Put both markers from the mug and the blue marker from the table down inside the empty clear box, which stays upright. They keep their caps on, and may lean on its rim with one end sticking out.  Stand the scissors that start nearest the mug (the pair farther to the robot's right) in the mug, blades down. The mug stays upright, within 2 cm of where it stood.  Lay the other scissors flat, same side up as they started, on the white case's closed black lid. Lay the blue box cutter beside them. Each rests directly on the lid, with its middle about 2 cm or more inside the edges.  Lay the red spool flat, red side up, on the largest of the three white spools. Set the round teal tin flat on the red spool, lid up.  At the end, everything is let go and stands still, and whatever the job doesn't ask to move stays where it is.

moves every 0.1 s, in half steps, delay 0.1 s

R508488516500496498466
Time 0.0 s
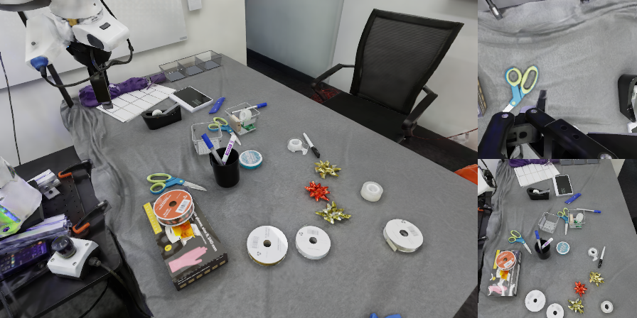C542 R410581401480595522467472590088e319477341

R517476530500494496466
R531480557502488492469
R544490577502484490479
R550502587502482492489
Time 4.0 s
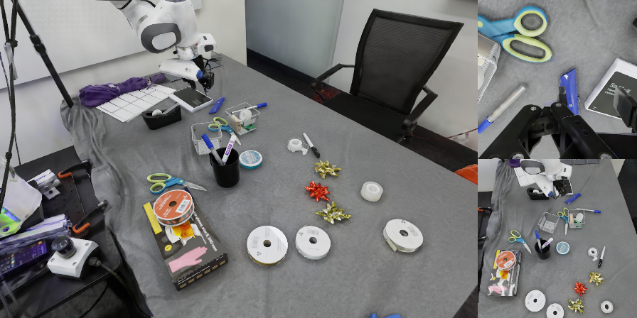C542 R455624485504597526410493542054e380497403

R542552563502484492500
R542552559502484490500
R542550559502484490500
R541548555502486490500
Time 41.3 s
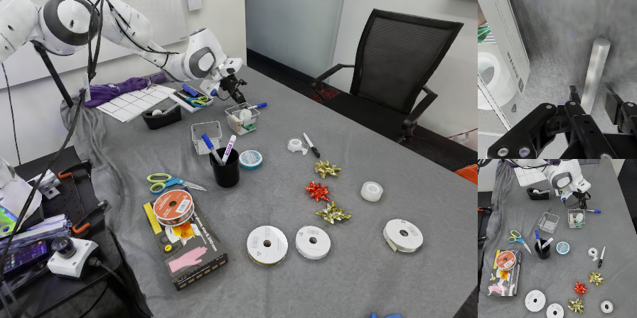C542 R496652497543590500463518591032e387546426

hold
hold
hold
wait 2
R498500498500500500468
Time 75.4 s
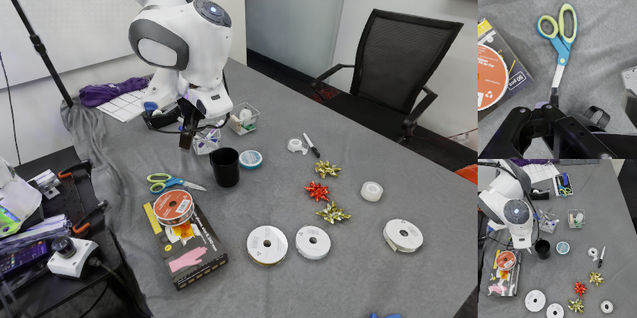C542 R457612391467593518513485598068e378483375

R482506432506512508500
R482508430508512510500
R478510419508514510500
R486508434506512508500
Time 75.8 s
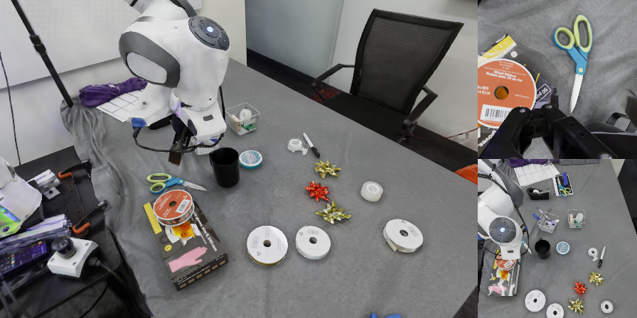C542 R453613381464590523520483596068e379483371

R486514430506512508500
R484520428506514510500
R482526418506514512500
R490526432504512510500
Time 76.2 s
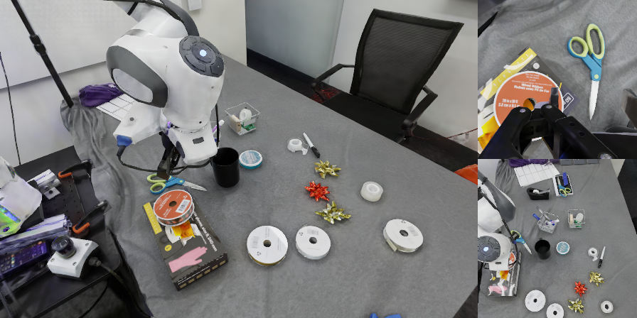C542 R448613371461587529527480594068e380483368

R492536430504512510500
R494540436502510510500
R496542436502510510500
R498540440502508510500
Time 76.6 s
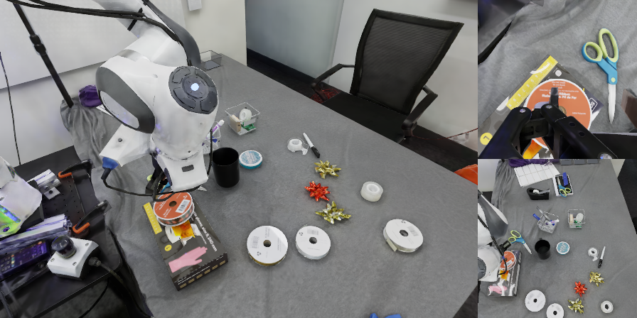C542 R445616362459584535534479592068e382484366

R503534448502508508500
R511532458500506506500
R515532466498504504500
R517530472498502504500
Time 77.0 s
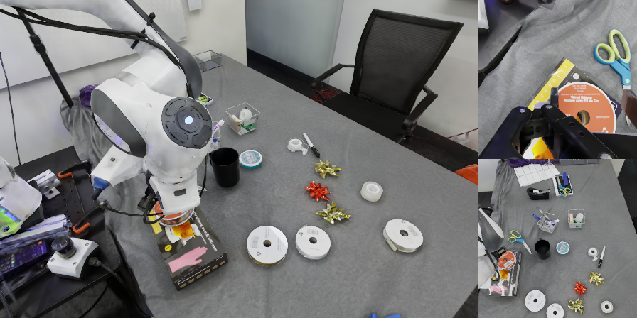C542 R442620356457582538538478590068e386487365

R517530474
R519530474498502504500
R517530472
R517530472498502504500
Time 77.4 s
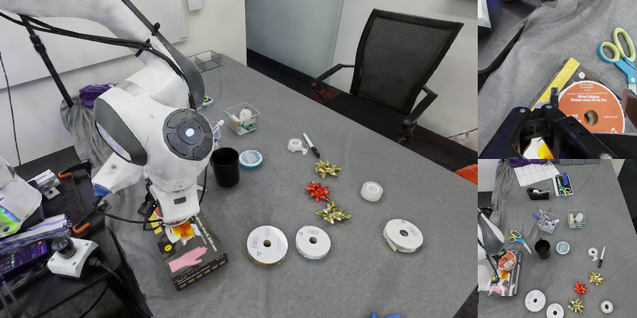C542 R442623355457581539540478589068e388488365

R517526474
R519520478
R518516482
R520514485
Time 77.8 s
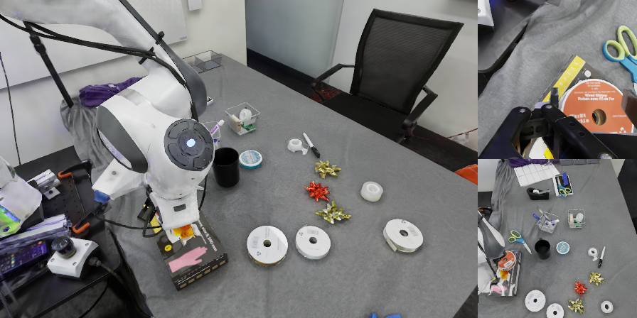C542 R441625353456581539540479589068e390490365

R518512484
R516512486
R510510488
R506506494
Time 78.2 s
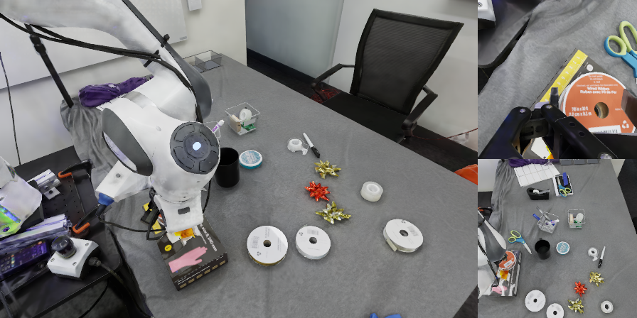C542 R443626352456581539540479589068e392491365

hold
hold
R498496502
R498496502
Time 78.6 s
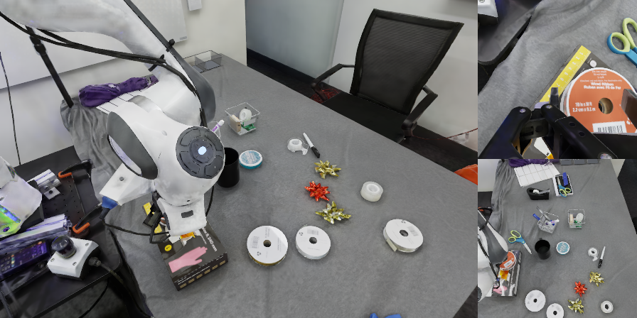C542 R444627351455581538540480589068e393492365

R498496502
R498496502
R498496502
R498496502
R498496502
R498496502
R498496502
R498496502
R498496502
R496498502
R496500502
R494500502
R496502500
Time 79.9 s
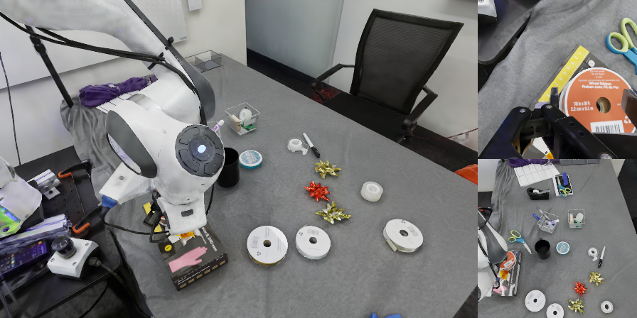C542 R444626351456581539540480589068e393492365

R498500500
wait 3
R498516500502500496500
R498528500504500494500
R498530498504502494500
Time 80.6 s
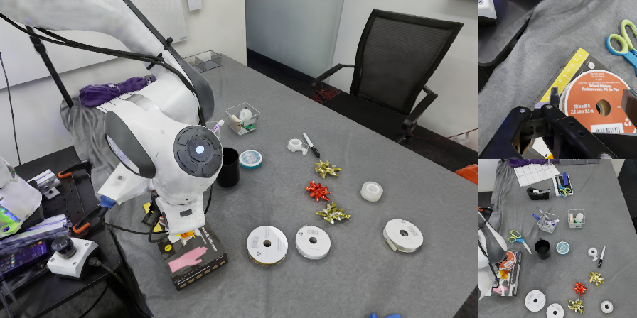C542 R443627352456581539540479589068e393492365

R500534494504502494500
R504536492502500494500
R506538492
R508534492
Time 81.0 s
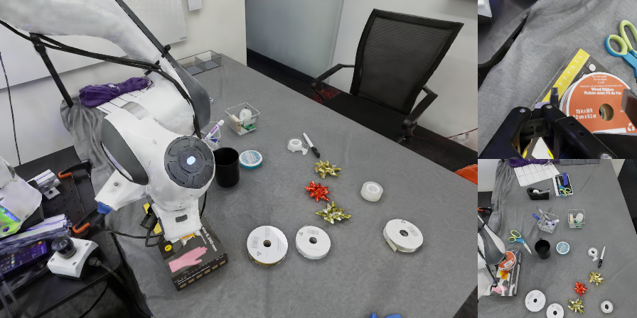C542 R442629352458580542541475588068e393492364

R508536492
R510538492
R510542490
R508542490
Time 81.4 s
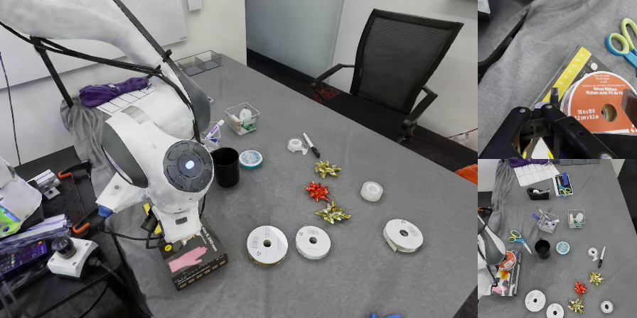C542 R442631353458580543540475588068e394493364

R508536490
R510530490
R510524490
R512522488
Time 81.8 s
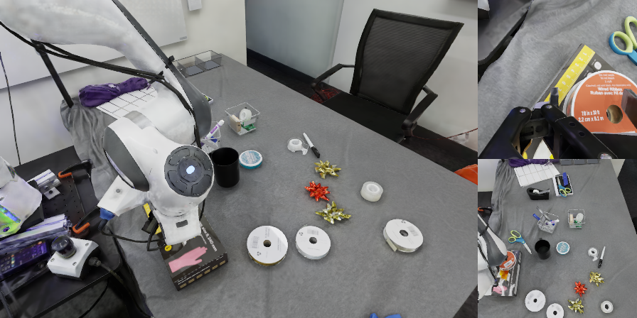C542 R442633353458580542540475588068e395494364

R512522488
R512522488
R510520490
R508516494
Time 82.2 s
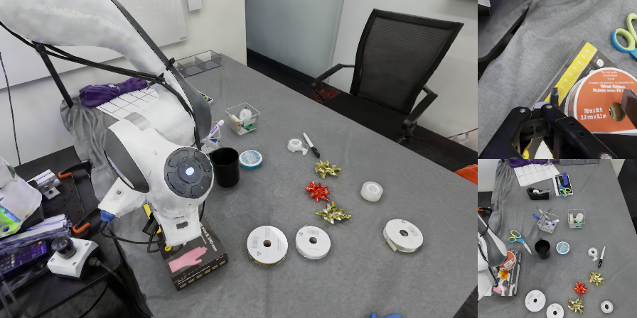C542 R442634352459581542540475588068e395494364

R508508496
R508502498
R506498498
R502496500
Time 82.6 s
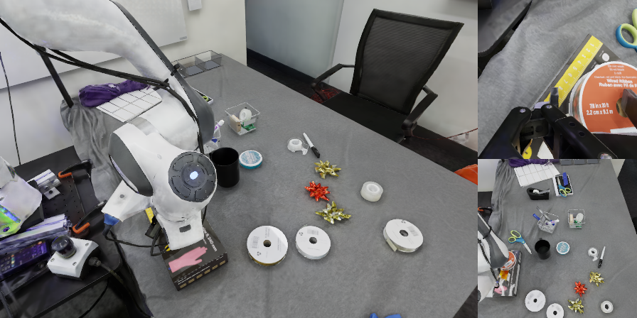C542 R443636351458581541540476588068e397496365

R498496502
R496496502
R496496502
R496496502
R496496502
R496496502
R496496502
R496496502
R496496502
R496496502
R496496502
R498496502
hold
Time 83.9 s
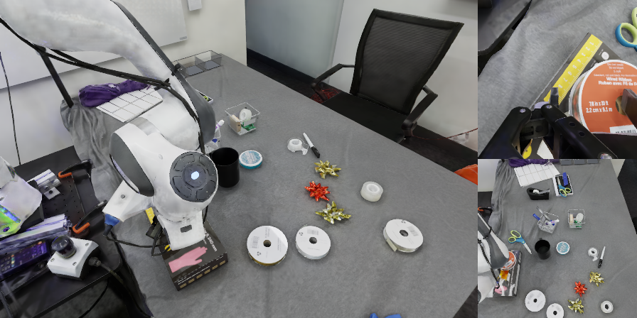C542 R443636351458581541540475588068e397496365

hold
R500498502502500496460
R500500502504500492460
R500500502504500492460
R498502500502500494460
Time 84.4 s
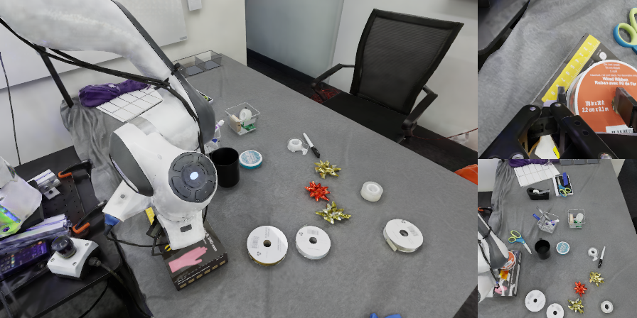C542 R444635352459581542540474588051e397496365

R494506498500500496460
R496508498498500498460
R500486498498500498460
R502464498498500498460
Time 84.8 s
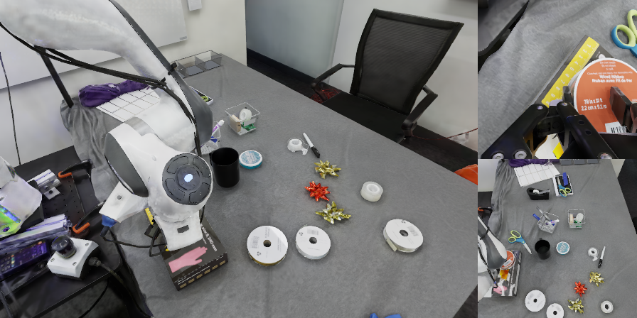C542 R443635352460581544540472588045e396495364

R530438491498508498490
R557418481498514500490
R577424472498518502490
R591438466498520506490
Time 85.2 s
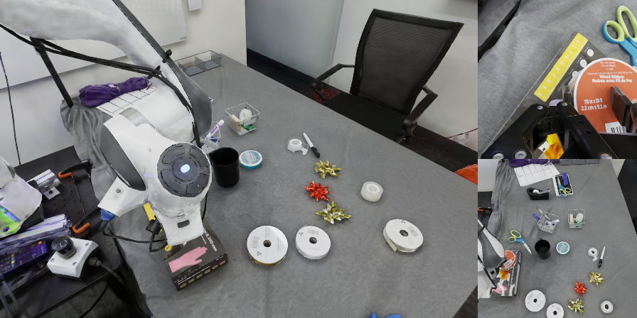C542 R448629351464582545542471586045e394493363

R593460462498518508490
R597482465498518510490
R601502467498518510490
R603514471498518510490
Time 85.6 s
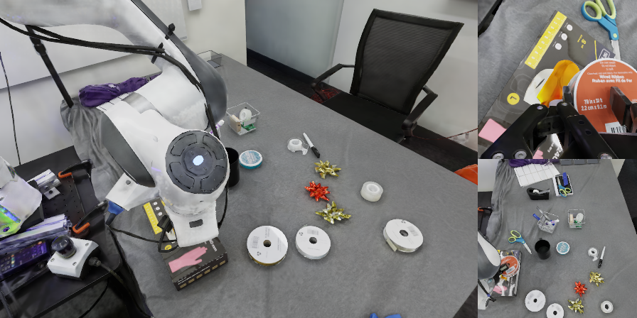C542 R460620347470582549550470581045e395494360

R607526471498518512490
R607530471498518512490
R607530471500516512490
R607536471500516512490
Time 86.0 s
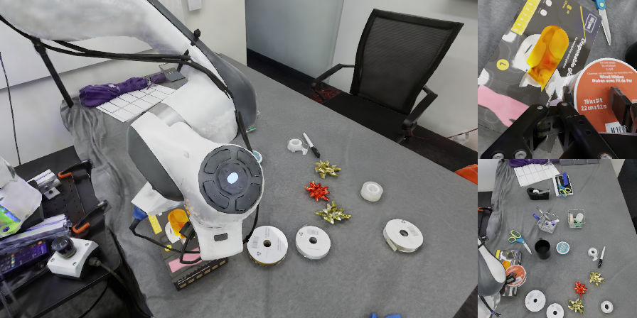C542 R473621342475582551558471576045e402501357

R607540471500516510490
R605544471500516510490
R601554473500516510490
R595560476500516512490
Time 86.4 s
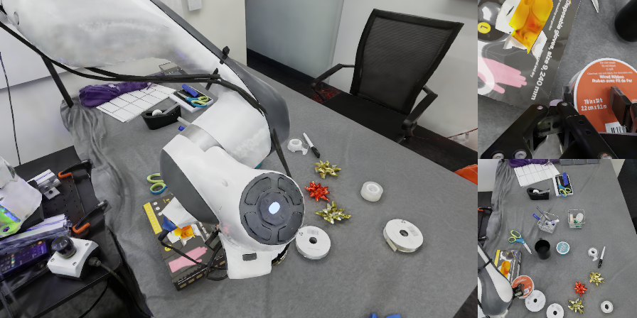C542 R487625338479582554565471570045e409511353

R585562480500514512490
R564552488500510510490
R548554493500506510490
R536550499500504508490
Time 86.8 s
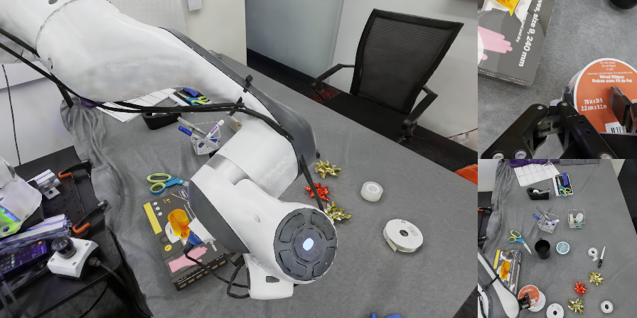C542 R497632334482581555571471565045e414522348

R528548503500504508490
R524544503500504508490
R520534503498502508490
R516530504498502506490
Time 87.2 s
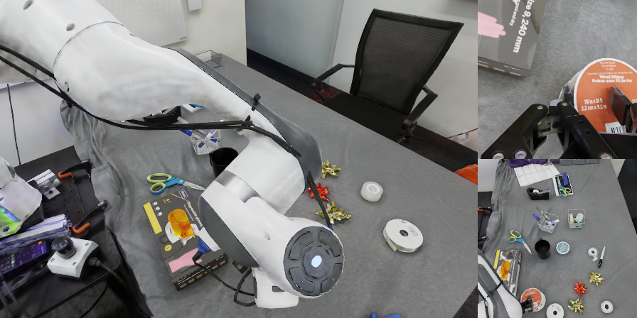C542 R500637334483581556572472563045e416528347

R514530504498500506490
R514530506
R514534504
R514536504
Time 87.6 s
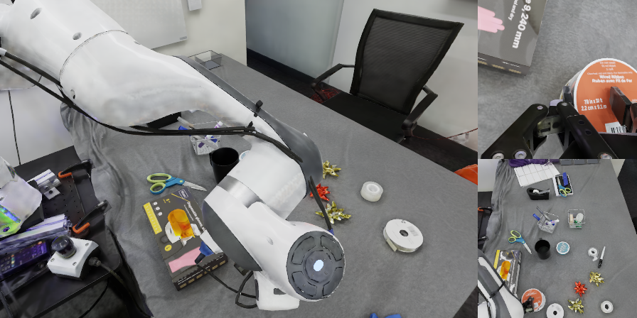C542 R500639334482581556572472563045e417530346

R512532502
R514528502
R514522502
R514518502
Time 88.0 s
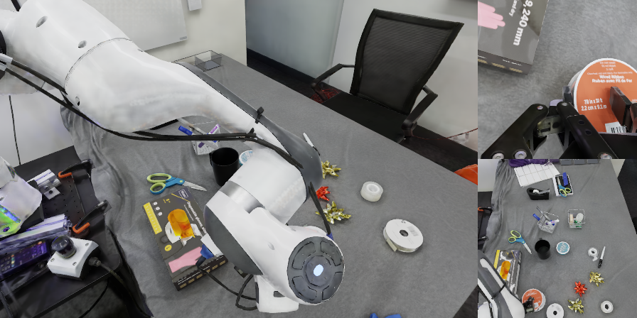C542 R500641334482581556572473563045e417532346

R514516504
R514516504
R514514504
R512508502
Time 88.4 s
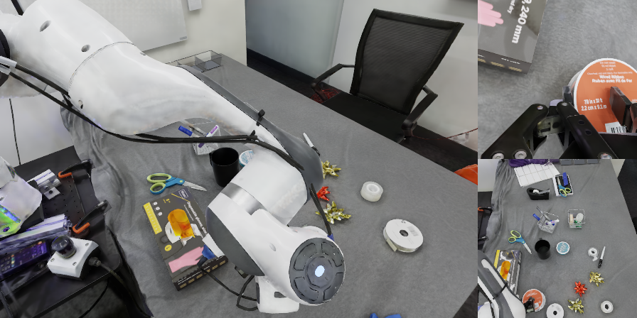C542 R500643334481581556573474563045e418533346

R510502502
R506500500
hold
hold
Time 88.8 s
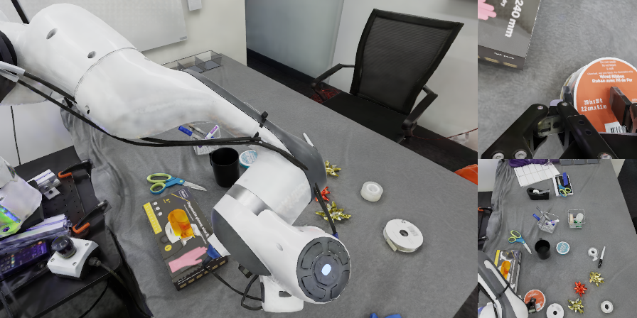C542 R502643334481581555573474563045e418536345

hold
hold
hold
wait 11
R496500500500500500540
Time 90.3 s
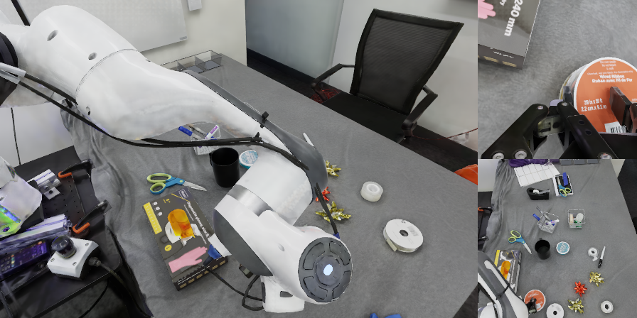C542 R502643334481581555573474563044e418536345

R496498500500500500540
R496498500500500500540
R498498502500500500536
R500474504500500500527
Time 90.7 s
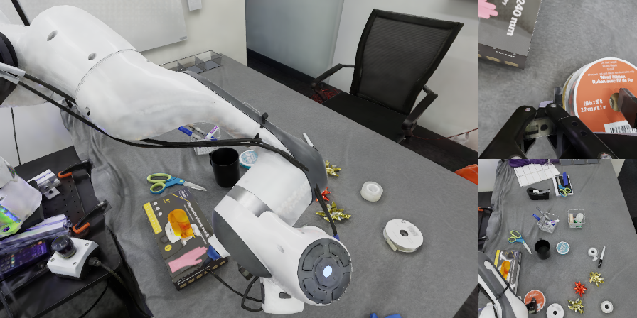C542 R502644334481581555573475563066e418536345

R500452504500500500518
R499424528496490494509
R495402552492478490500
R490410580488468488500
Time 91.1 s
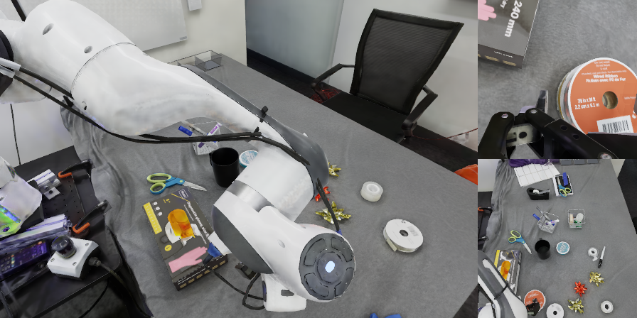C542 R503640334481582555572474564088e418534347

R483428598486462486500
R480454591486466486500
R478476589486466484500
R476488585486464484500
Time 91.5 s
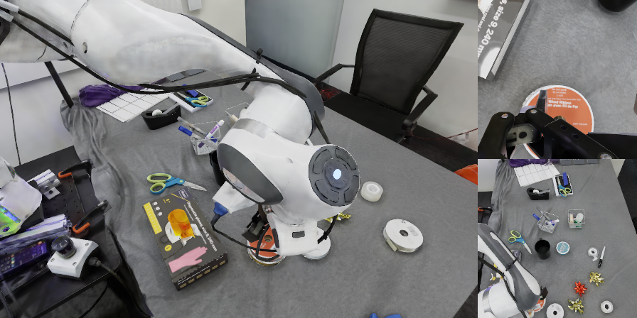C542 R504629348479586547560473576088e415523356

R476490573488466484500
R478490577486464484500
R480490582486464482500
R482490580488466482500
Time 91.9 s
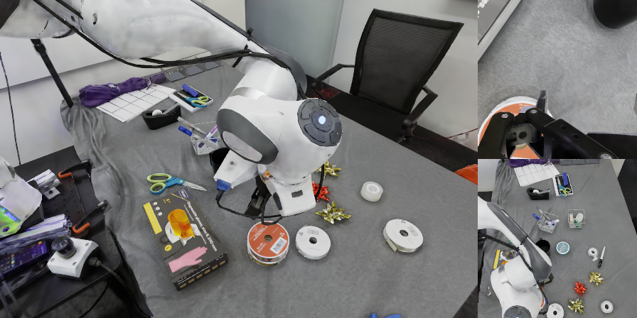C542 R503629361478590538545475586088e413518365

R482492584488464482500
R482496588488462482500
R482496580488464484500
R482500584488464484500
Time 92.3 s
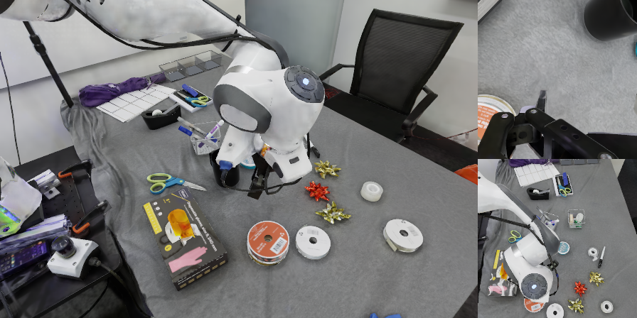C542 R502629374480593529529477593088e410514374

R484502586486462482500
R486502580488464482500
R486504584488464482500
R486506586488462482500
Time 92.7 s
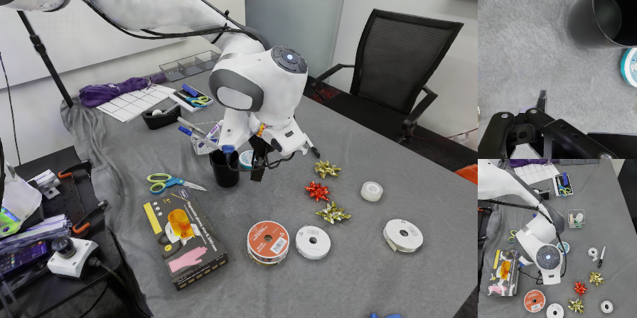C542 R502631386483596520513482598088e407512381

R486506578488464484500
R486512582488462484500
R488516584488462484500
R490516576488464484500
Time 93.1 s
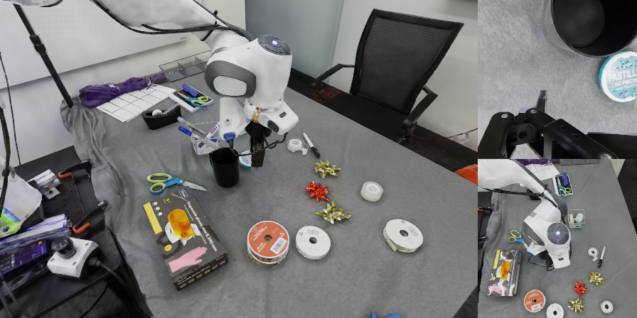C542 R501634399487598512496487599088e404511388

R492526576488462484500
R494536576488460482500
R496540568488462484500
R499556554488468486500
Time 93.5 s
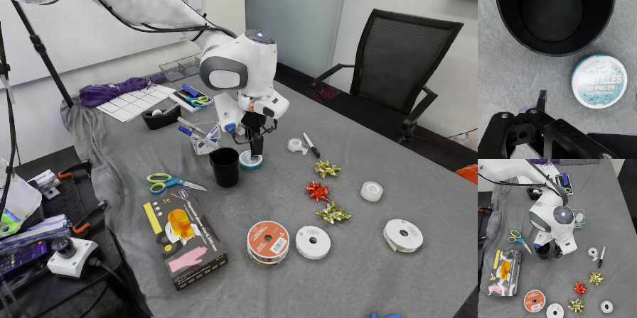C542 R500637411493600506480493598088e402512393

R501562538490472488500
R503556524492476490500
R506552512494482492500
R508544506496488494500
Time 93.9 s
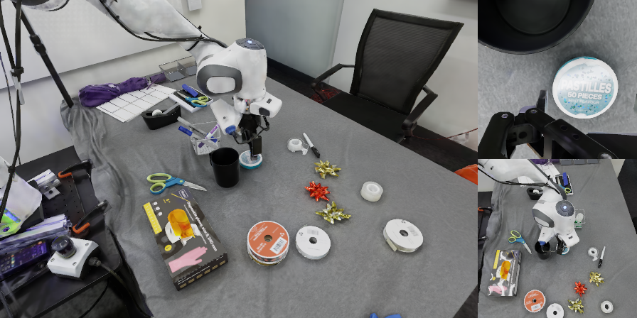C542 R499645417497600501470498595088e401516398

R508538504498490496500
R510526506500490496500
R512522510500490496500
R512520512502492496500
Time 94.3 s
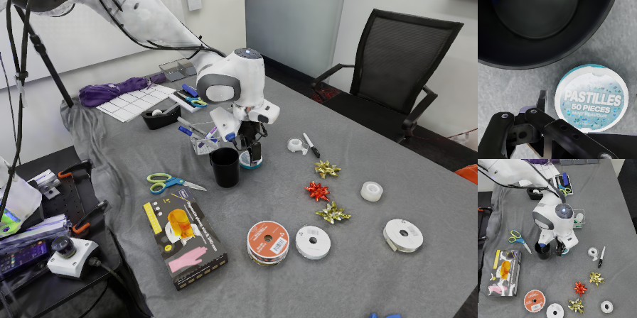C542 R498651416498600499468500595088e402519399

R512522514502492496500
R514524514502492496500
R514526512502492498500
R514522512502492498500
